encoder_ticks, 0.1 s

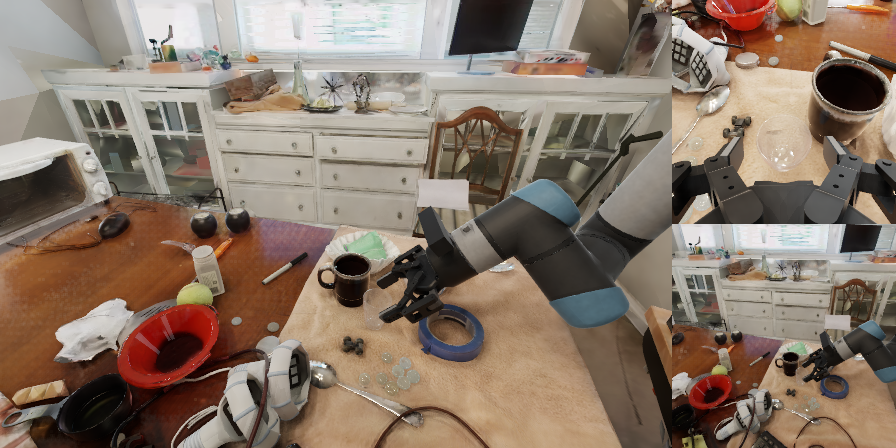R joints -200 -60 137 -203 -57 -37, 566 77 65, 65 35 -67, 46 -89 0, 72. Camera 437 448 451, 45 -73 -52, -85 -52 -1
-233,1365,3606,-260,1404,1628,72

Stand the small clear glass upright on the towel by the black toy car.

-244,1327,3622,-232,1411,1617,85
